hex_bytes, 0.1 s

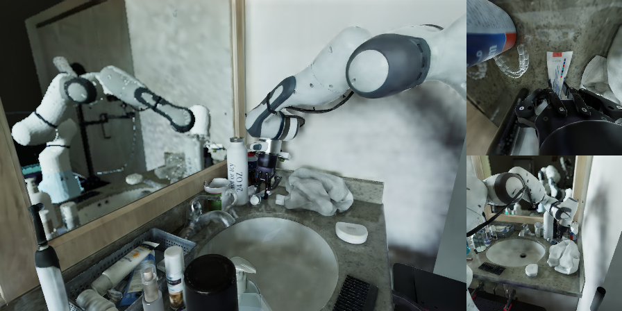R 101 382 816, -17 97 -17, 83 4 -56, 32. Camera 397, -1 26 97, 100 3 0

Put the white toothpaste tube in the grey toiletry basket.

8018017EA800800800FF9
